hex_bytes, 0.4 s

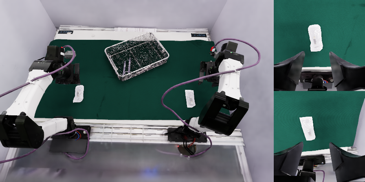R 360 726 416, 4 95 29, 99 0 -16, 64. L -337 732 426, 2 90 44, 100 -1 -3, 62. Camera 869, 0 89 45, 100 0 0

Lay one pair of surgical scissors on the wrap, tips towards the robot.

81C8388067F8768831414A0E90B7AC7C4810807594
